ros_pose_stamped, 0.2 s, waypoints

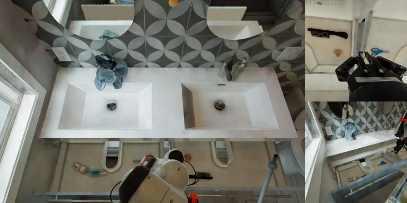R 258 -272 -122, 8 -1 -100, 17 99 0, 21. Camera 86 -133 1098, 44 -11 -89, -25 -97 0
pose: {position: {x: 0.2584, y: -0.2725, z: -0.1220}, orientation: {x: 0.084, y: 0.996, z: -0.001, w: 0.040}}
gripper: {position: 0.0215}

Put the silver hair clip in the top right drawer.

pose: {position: {x: 0.2579, y: -0.3087, z: -0.1289}, orientation: {x: 0.101, y: 0.994, z: 0.004, w: 0.049}}
gripper: {position: 0.0000}
